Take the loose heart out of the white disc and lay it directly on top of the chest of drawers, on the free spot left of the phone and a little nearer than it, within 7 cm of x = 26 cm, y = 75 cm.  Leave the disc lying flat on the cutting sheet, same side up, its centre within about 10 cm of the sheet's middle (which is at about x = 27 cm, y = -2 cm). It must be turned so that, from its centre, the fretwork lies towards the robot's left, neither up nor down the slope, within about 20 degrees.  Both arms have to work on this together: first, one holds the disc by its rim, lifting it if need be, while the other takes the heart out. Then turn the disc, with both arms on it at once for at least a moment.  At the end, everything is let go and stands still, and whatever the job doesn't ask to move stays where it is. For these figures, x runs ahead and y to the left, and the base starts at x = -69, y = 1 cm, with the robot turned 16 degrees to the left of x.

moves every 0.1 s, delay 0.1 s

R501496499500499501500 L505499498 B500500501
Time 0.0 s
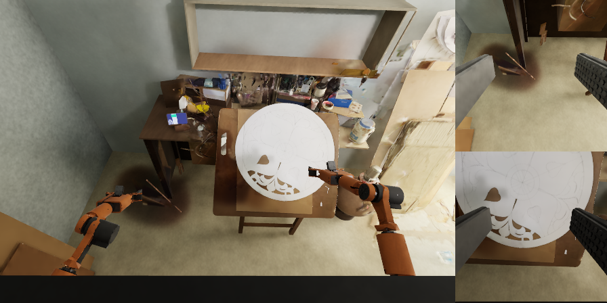C548 R601687394500566575600500500073e607646255 L400703374497568574600504500073e398649236 E500548

R501494496500498503500 L510499493499499499500
R503487493499497507500 L523497488499496497500
R505480491499495510500 L534496483498495496500
R508474490500493512500 L544495478498495496500
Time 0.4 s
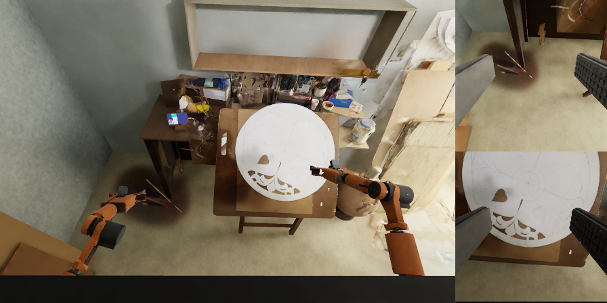C548 R601683392492566574600507505073e612645255 L407701372496568573600502504073e406650234 E500548

R509471488499492513500 L548493477498494495500
R508470487499492514500 L551493476497493494500e538496485
R508470488499493513500 L548494476497493495500e529495485
R509468488499493514500 L548493475498494496500
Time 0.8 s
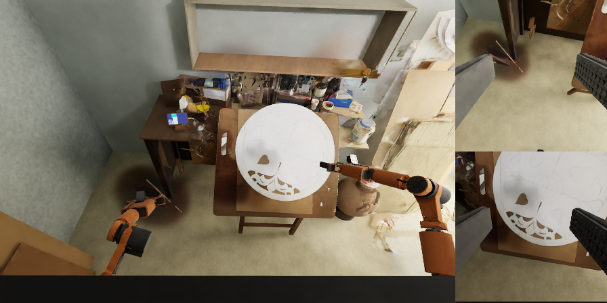C548 R605670387470563571595525517073e625641255 L427698363494571570599495514073e425648228 E500548

R508469488499492514500 L548493476498494496500
R507469488499492514500 L549493476498493495500e529491488
R509468488499492514500 L550493476498493495500e513496492
R508468488500492513500 L549493477498495496500
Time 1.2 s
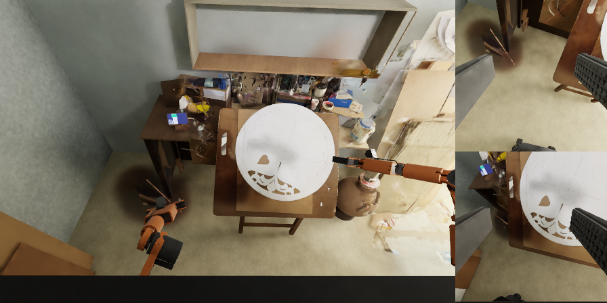C548 R608657382449556565585544528073e634637257 L448694354491573568596488525073e440644223 E500548

R508468489500492513500 L547493476497494496500
R508469489499492514500 L548493476497493496500e499503508
R508469488499492514500 L549492477498494495500e497504513
R508469488499492513500 L549492477498495496500
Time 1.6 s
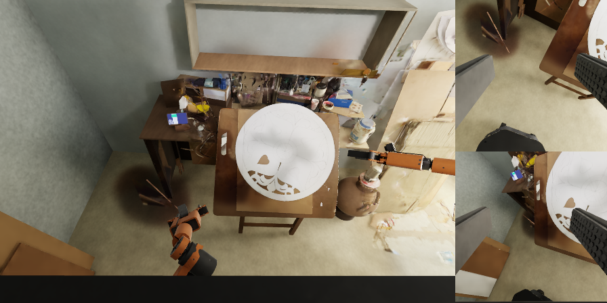C548 R612643377431545557570560537073e640631263 L470691344490576564591482536073e443644224 E500548

R508468489499492513500 L548493477498494496500
R507471489499493512500 L543494479498495496500e501502525
R506475491500494510500 L537494482498496497500e501501527
R504483494500496507500 L525497486498497498500
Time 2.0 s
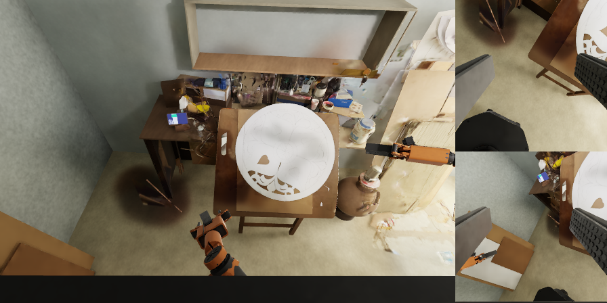C548 R615630372418532548554572544073e645626270 L489687335489578561586477545073e445644232 E500548

R502490497499497505500 L514499492
R501496498499499503500 L507501495
L502501497
L500502497
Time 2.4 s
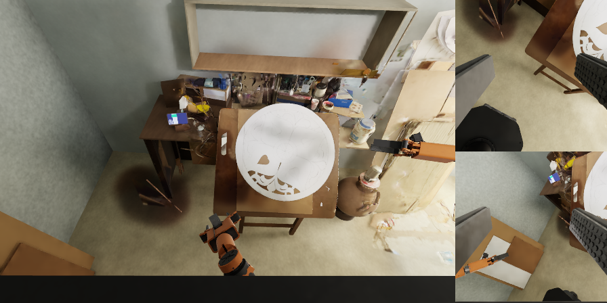C548 R617626371415527545548575545073e646623273 L495686333489579560585476547073e446644237 E500548

L500502497
L500502497
L500502497
L500502498
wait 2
R500507500e500506501 L500507500e500507500
R500514500e500513501 L500514500e500514500
R500518500e500517501 L500518500e500518499
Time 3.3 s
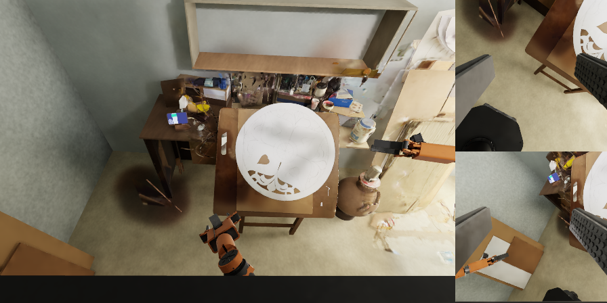C548 R617626371415527545548576545073e646623272 L495686333489579560585476547073e446644237 E500548

R500518500e501517500 L500518500e500518499
R500517500e501517500 L500518500e500518500
R500518500e500518501 L500518500e500518500
R500518500e500518501 L500518500e500518500
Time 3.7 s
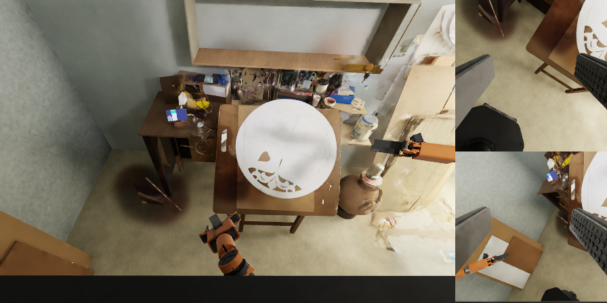C548 R617626371415526545548576545073e646623272 L495686333489579560585476547073e446643237 E500548

R500518500e500517501 L500517500e500518500
R500518500e500517500 L500518499e500518499
R500518500e501517500 L500518500e500518499
R500518500e500518500 L500518500e500518500
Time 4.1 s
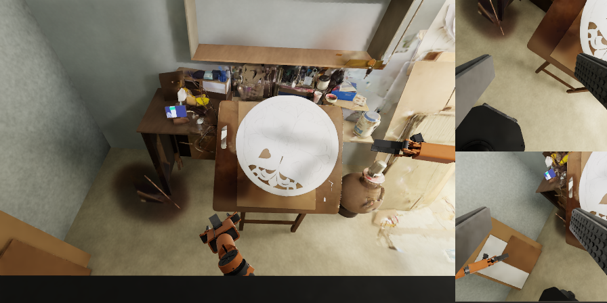C548 R617626371415526545548576545073e646623272 L495686332489579560585476547073e446644237 E500548

R500518500e500518501 L500518500e500518500
R500517500e500518501 L500518500e500518500
R500517500e500517500 L500518500e500518500
R500518500e500517500 L500517500e500518500
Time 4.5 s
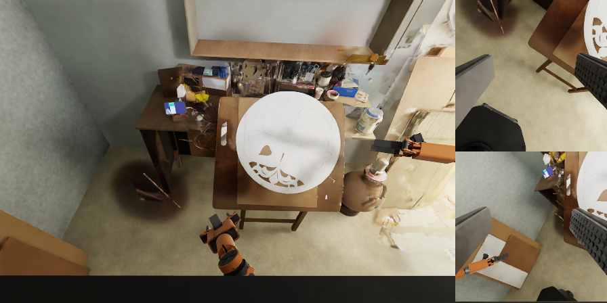C548 R617626371415526546548576545073e646623272 L495686332489579560585476547073e446644237 E500548

R500518500e500518500 L500517500e500518500
R500518500e500518500 L500518500e500518500
R499518500e500518500 L500518500e500518500
R500518500e500517500 L500518500e500518500
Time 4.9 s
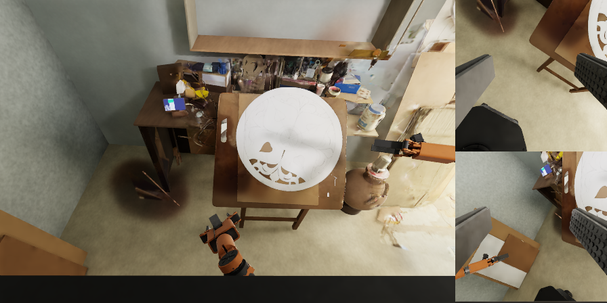C548 R617626371415526546548576545073e646623272 L495686332489579560585476547073e446643237 E500548

R500518500e500517500 L500518500e500518500
R500517500e500517500 L500517500e500518500
R500517500e500517501 L499518500e500518500
R500518500e500518501 L500518500e500518500
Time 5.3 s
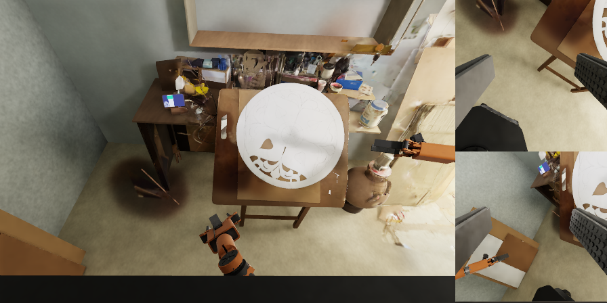C548 R617626371415526546548576545073e646623272 L495686332489579560585476547073e446644237 E500548

R500518500e500518500 L500518500e500518500
R500518500e500517500 L500518500e500518500
R500518499e500517500 L500517500e500518500
R500518500e500518500 L500517500e500518500
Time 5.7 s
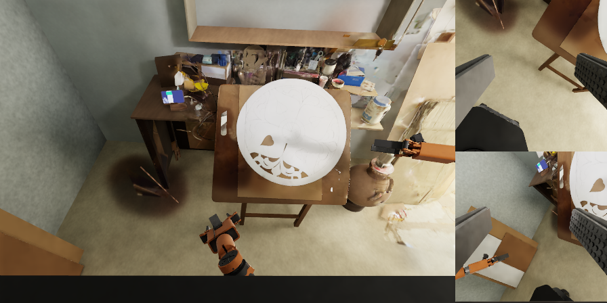C548 R617626371415526546548576545073e646623272 L495686332489579560585476547073e446644237 E500548

R500518500e501517501 L500518500e500518500
R499518500e500517500 L500518500e500518499
R500518500e500517501 L500518500e500518500
R500518500e500517501 L500518500e500518500
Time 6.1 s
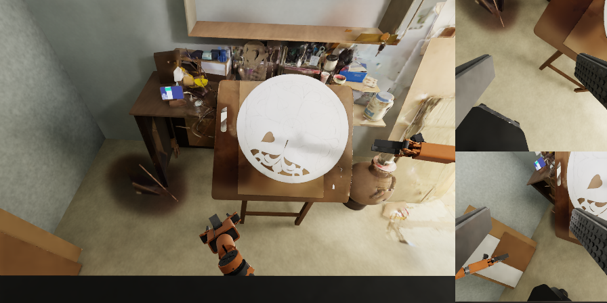C548 R617626371415526546548576545073e646623272 L495686332489579560585476547073e446644237 E500548

R500518500e501518500 L500518500e500518500
R500518500e501517500 L500518500e500518500
R500518500e500517501 L500518500e500518500
R500512500e500512501 L500511500e500512500
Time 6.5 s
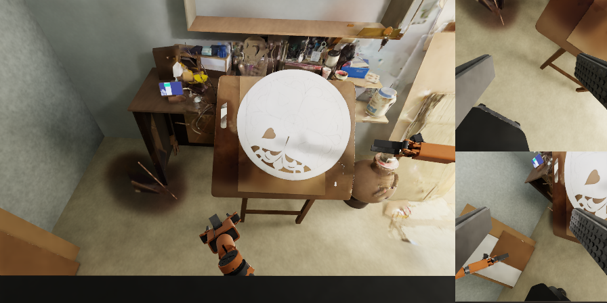C548 R617626371415527545548576545073e646623272 L495686332489579560585476547073e446643237 E500548

R500506500e500506501 L500506500e500506500
R500502500e501503501 L500503500e500504500
R500503500e501504501 L500503500e501505500
R500503500e501505501 L500503500e501505499
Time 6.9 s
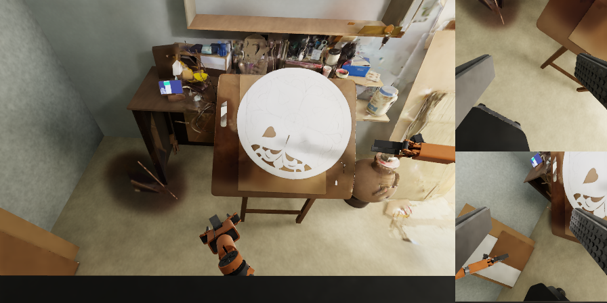C548 R617626371415527546548576545073e646623272 L495687332489579560585476547073e446643237 E500548

R500503500e501504500 L500503500e500504499
R500503500e501503500 L500502500e500503500
R500503500e501504501 L500503500e500504500
R500503500e501504501 L500503500e500505500
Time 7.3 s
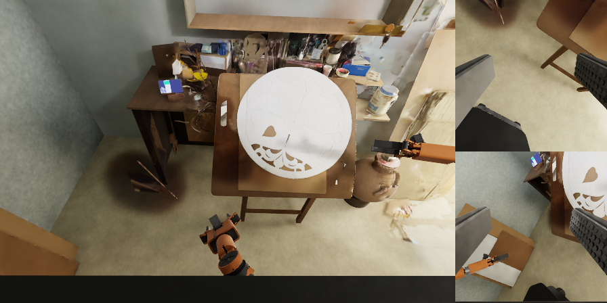C548 R617626371415527546548576545073e646624272 L495687332489579560585476547073e446644237 E500548

R500503500e501505501 L500503500e501506500
R500503500e501504501 L500504500e500505499
R500503500e500503500 L500503500e500504499
R500503500e501504501 L500502500e500505500
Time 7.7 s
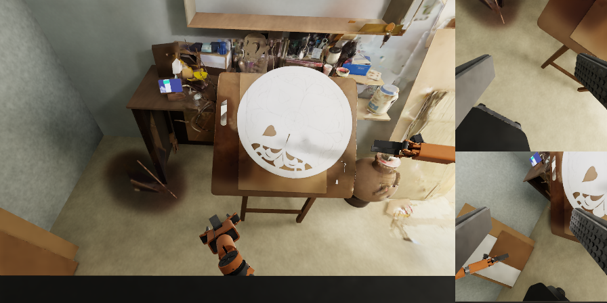C548 R617626371415527546548576545073e646624272 L495687332489579560585477547073e446644237 E500548

R500503500e501505501 L500503500e501505500
R500504500e500504500 L500504500e500504499
R500503500e500503500 L500502500e500503500
R500502500e501504500 L500502500e500504500
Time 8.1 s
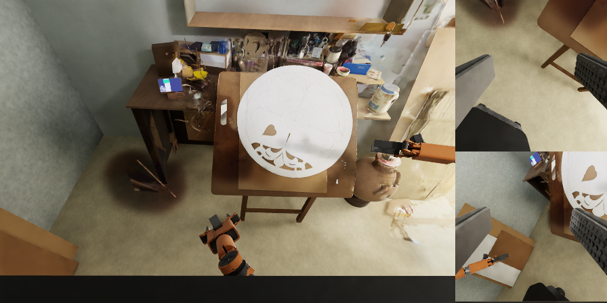C548 R617626371415527546548576545073e646623272 L495687332489579560585477547073e446644237 E500548

R500502499e501504500 L499503500e500505500
Re501504501 Le501505499
Re501504501 Le502504500
Re501502501 Le501502500
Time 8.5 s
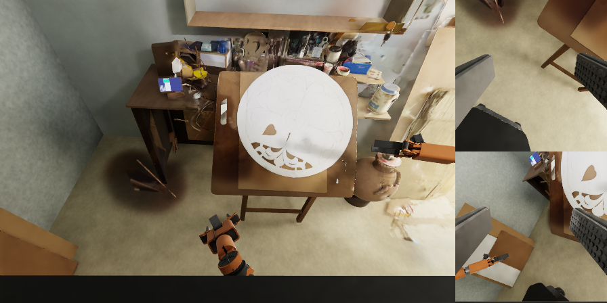C548 R617626371415527546548576545073e646623272 L495687332489579560585477547073e445643237 E500548

Re501500501 Le500500500
Re500500501 Le500501500
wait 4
B503496503
B506493505
B510489506
B512486507
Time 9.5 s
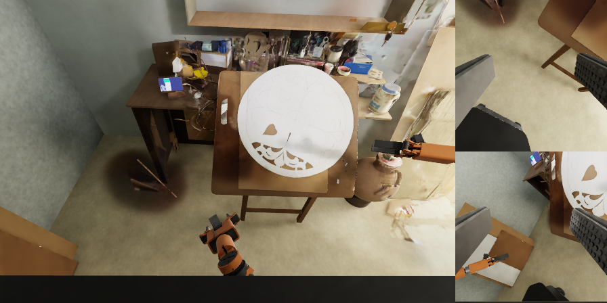C548 R617626371415527546548576545073e646623272 L495687332489579560585477547073e446644237 E500548

B513485507
B514484507
B514484507
B514484507
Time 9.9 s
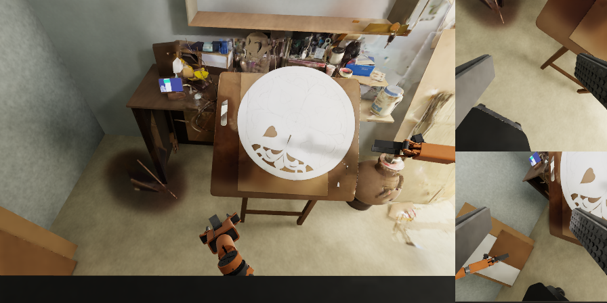C548 R617626371415527546548576545073e646623272 L495687332489579560585477547073e446644237 E500548

B514484507
B513484507
B513484507
B513484507
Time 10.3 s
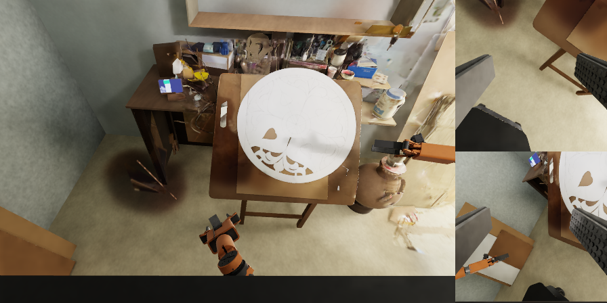C548 R617626371415527546548576545073e646623272 L495687332489579560585477547073e445644237 E500548

B513484507
B514484507
B514484507
B514484507
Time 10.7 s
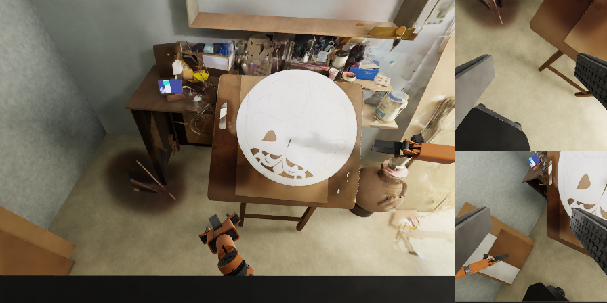C548 R617626371415527546548576545073e646623272 L495687332489579560585477547073e445644237 E500548

B514484508
B513484508
B513484507
B513484507
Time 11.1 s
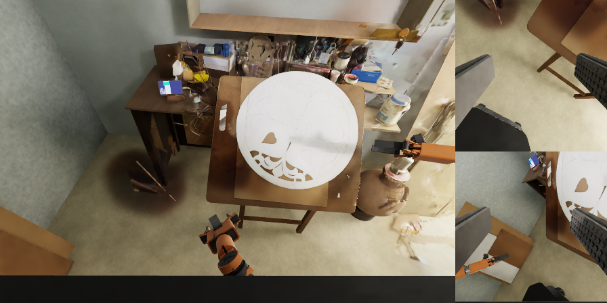C548 R617626371415527546548576545073e646623272 L495687332489579560585477547073e445644237 E500548

B513485507
B514485507
B514485507
B514484507
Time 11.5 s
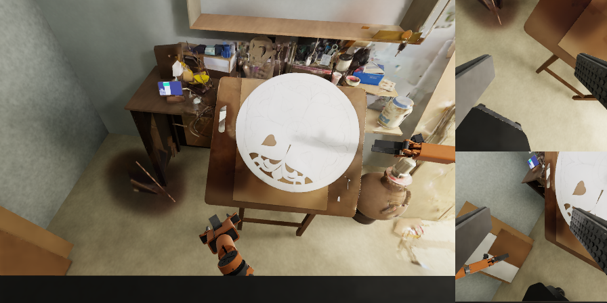C548 R617626371415527546548576545073e646623272 L495687332489579560585477547073e446644237 E500548

B513484507
B513484508
B513484508
B513484507
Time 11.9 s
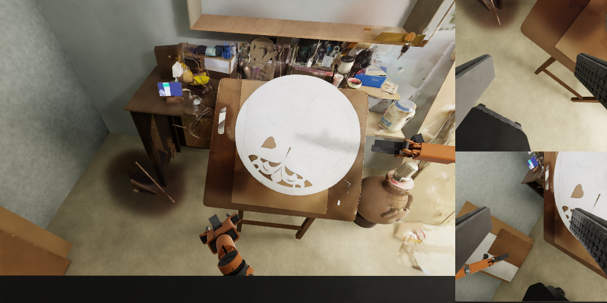C548 R617626371415527546548576545073e646623272 L495687332489579560585477547073e446644237 E500548

B514484507
B514484507
B514484507
B513484507
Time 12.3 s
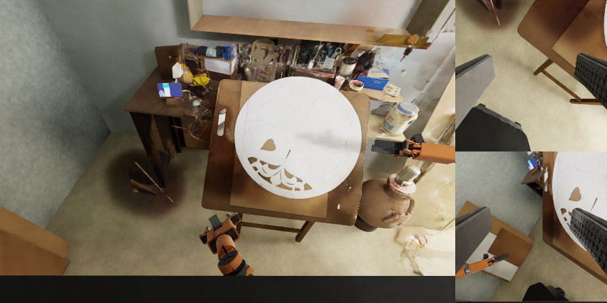C548 R617626371415527546548576545073e646623272 L495687332489579560585477547073e445644237 E500548

B513484508
B513484508
B513484507
B514484507
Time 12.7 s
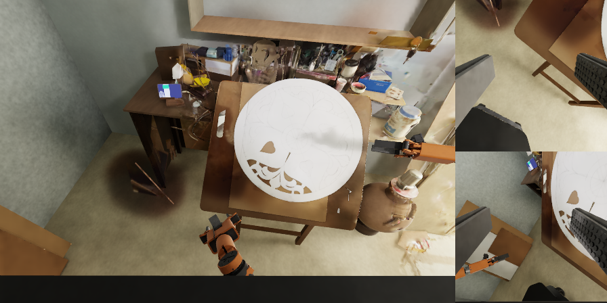C548 R617626371415527546548576545073e646623272 L495687332489579560585477547073e445644237 E500548

B514484507
B514484507
B513484507
B513484507
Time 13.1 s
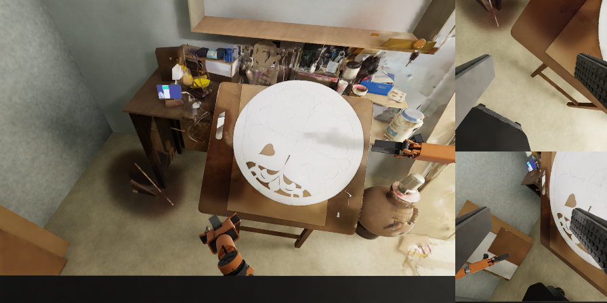C548 R617626371415527546548576545073e646623272 L495687332489579560585477547073e445644237 E500548

B513484507
B513484507
B513484508
B513484508
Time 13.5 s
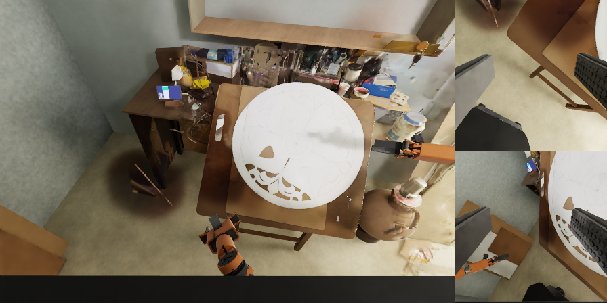C548 R617626371415527546548576545073e646623272 L495687332489579560585477547073e445644237 E500548

B513484507
B514484507
B514484507
B514484507
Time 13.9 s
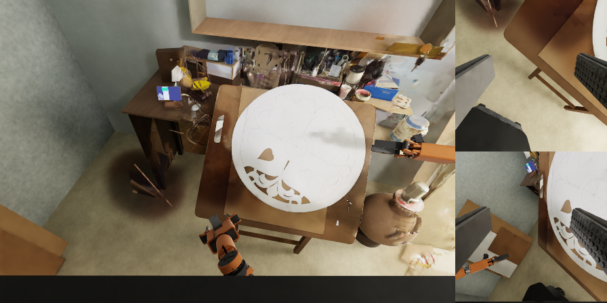C548 R617626371415527546548576545073e646623272 L495687332489579560585477547073e445644237 E500548

B513484508
B513484508
B513484507
B513484507
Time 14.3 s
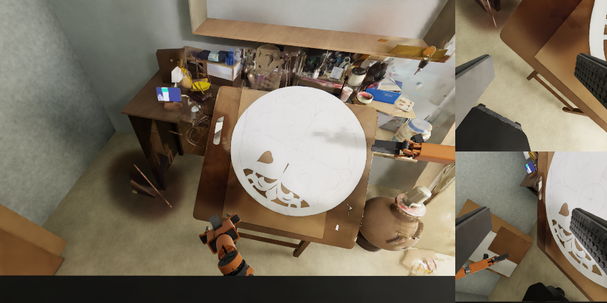C548 R617626371415527546548576545073e646623272 L495687332489579560585477547073e445644237 E500548

B513484507
B513484507
B513484507
B513484507
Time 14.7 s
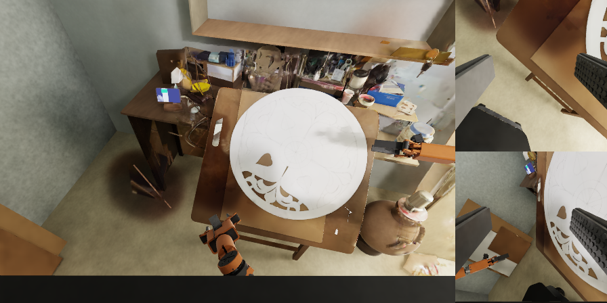C548 R617626371415527546548576545073e646623272 L495687332489579560585477547073e445644237 E500548

B514484507
B514484508
B514484508
B513484507
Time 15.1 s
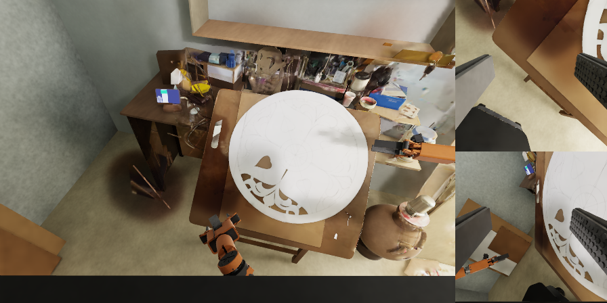C548 R617626371415527546548576545073e646623272 L495687332489579560585477547073e445644237 E500548

B513484507
B513484507
B513484507
B513484507
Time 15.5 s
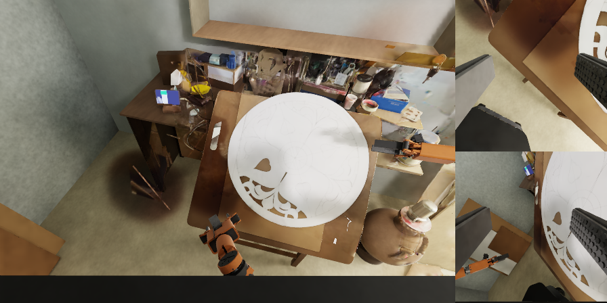C548 R617626371415527546548576545073e646623272 L495687332489579560585477547073e445644237 E500548

B513484507
B513484507
B513485508
B513485508
